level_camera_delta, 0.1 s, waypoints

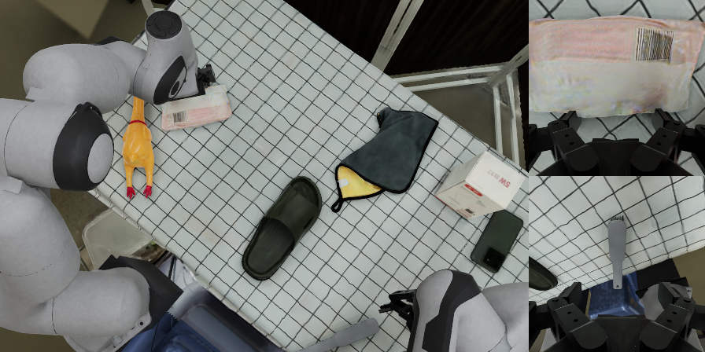R 258 1060 -95, -50 85 -19, 36 0 -93, 85. L -193 1226 489, 1 100 -1, -98 0 -20, 80. Camera 1237, 0 98 21, 100 0 0

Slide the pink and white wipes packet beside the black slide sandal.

R500500500501500500499 L503500464500491500501
